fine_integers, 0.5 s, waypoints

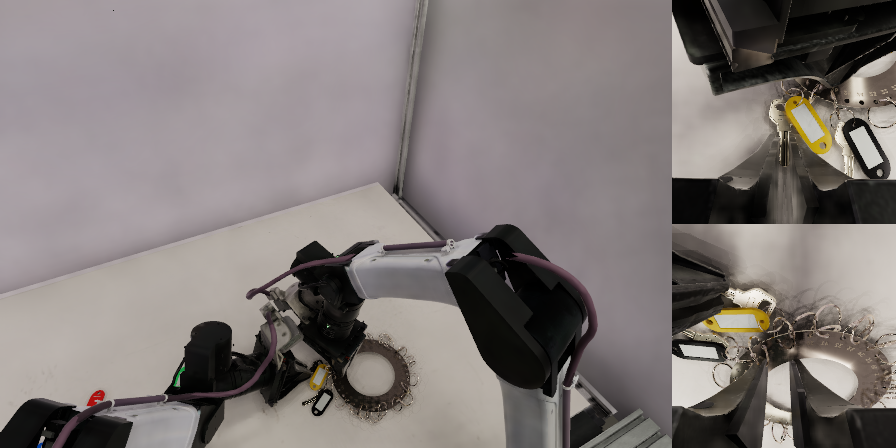R 326 -186 28, 16 14 -98, 52 -86 -4, 18. L 349 -126 21, 8 -94 -33, -99 -10 3, 6. Camera -33 0 714, 67 -33 -66, -44 -90 0
32596,-18620,2796,-29251,-8075,-2862,1817,34851,-12628,2106,15484,-13754,10650,621

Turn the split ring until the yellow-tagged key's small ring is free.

34554,-17353,4196,-30275,-9076,1726,1900,34803,-12606,2047,15479,-13705,10792,0
